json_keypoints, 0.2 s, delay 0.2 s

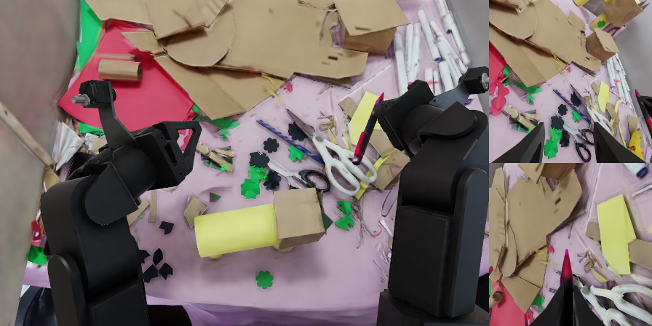R 591 -187 137, 68 22 -70, -47 -61 -64, 7. L 529 101 179, 73 -50 -47, -11 -76 64, 39. Camera 288 38 657, 38 -3 -92, -1 -100 3
{"right": {"points": [509.7, -212.5, 221.3, 597.5, -178.3, 145.7, 585.0, -194.7, 128.5]}, "left": {"points": [441.1, 160.8, 235.1, 525.8, 78.7, 198.2, 532.2, 123.9, 160.2]}}

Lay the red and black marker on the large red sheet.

{"right": {"points": [535.1, -182.8, 231.6, 626.4, -114.4, 192.3, 619.9, -123.1, 170.0]}, "left": {"points": [468.8, 138.9, 247.9, 548.8, 43.6, 240.4, 553.1, 75.6, 181.5]}}
